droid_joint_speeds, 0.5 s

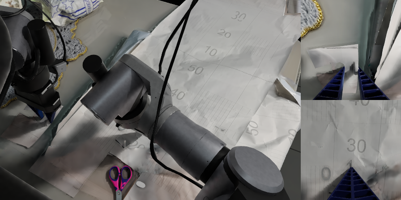R joints -66 -27 63 -95 -44 89 -13, 398 -20 13, 34 0 -94, 0 -100 -1, 1. L joints -56 67 -64 -111 74 78 29, 306 232 7, -2 0 -100, 5 -100 0, 30. Camera 64 -226 711, 50 28 -82, 49 -87 0

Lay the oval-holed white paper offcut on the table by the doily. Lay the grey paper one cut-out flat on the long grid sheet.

[-0.04, -0.02, -0.05, -0.01, -0.07, 0.07, 0.05, 0.70, -0.07, 0.01, 0.02, -0.09, 0.03, 0.08, 0.01, 0.57]
